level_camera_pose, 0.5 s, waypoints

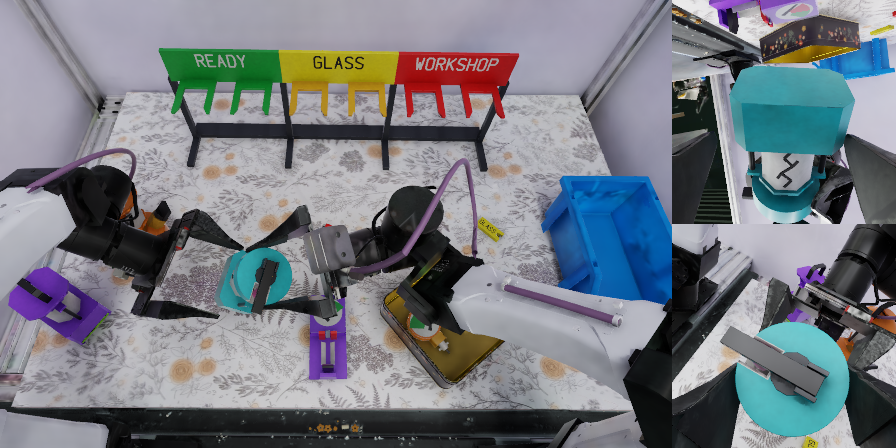R -89 475 197, -97 -2 -26, -23 -39 89, 70. L -162 543 222, 72 69 -9, 25 -14 96, 98. Camera 708, 0 87 50, 100 -1 0
R478619299403498474477461589070 L460636305572569491525486596098

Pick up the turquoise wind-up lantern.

R478619299403498474477461589029 L468643306573568494524483596098
